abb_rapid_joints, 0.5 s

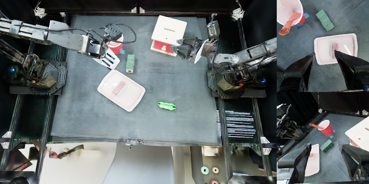R joints 15 -43 65 -97 43 142, 64 -164 243, 46 86 -21, 71 -50 -49, 58. L joints -8 -5 15 19 72 -66, 11 109 197, 28 -20 -94, -61 -80 -1, 41. Camera -318 -24 836, 29 1 -96, 2 -100 -1
T_ROB_R: MoveAbsJ [15.0,-42.6,65.0,-97.4,43.1,142.1], vmax, fine, tool0;
T_ROB_R: g_MoveTo 58.2;
T_ROB_L: MoveAbsJ [-8.4,-4.9,14.6,19.2,71.7,-66.2], vmax, fine, tool0;
T_ROB_L: g_MoveTo 41.3;

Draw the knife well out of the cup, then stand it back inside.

T_ROB_L: MoveAbsJ [14.1,-7.7,12.4,8.9,74.8,-41.9], vmax, fine, tool0;
T_ROB_L: g_MoveTo 44.1;
